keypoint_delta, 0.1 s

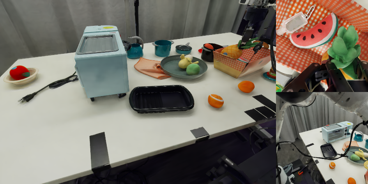R 509 252 670, -1 100 -3, -56 -3 -83, 34. Camera 388, -2 62 79, 100 3 0

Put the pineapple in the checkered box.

R501518503482498473521501529
